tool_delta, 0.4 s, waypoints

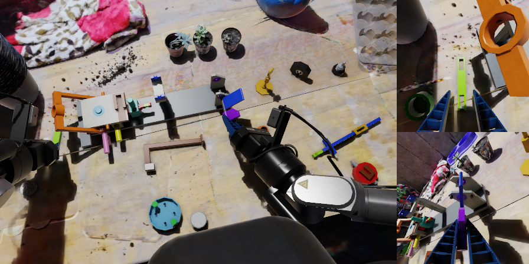R 75 778 286, -53 36 77, 70 70 15, 14. L -374 795 223, 2 87 50, 100 0 -4, 37. Camera 841, 0 95 31, 100 0 0

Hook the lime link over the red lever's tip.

R505500509500500500486 L500500500500500500501
